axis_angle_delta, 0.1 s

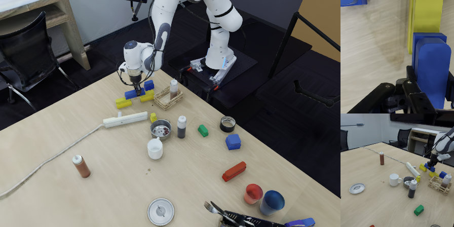R 551 -144 78, 0 1 -100, 32 95 1, 31. Camera 1091 795 1122, -42 -49 -76, -76 65 0

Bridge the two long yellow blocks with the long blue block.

position: 0.4 -0.2 -1.7; rotation: -0.24 -0.01 -0.97 0.1; gripper: 0.0
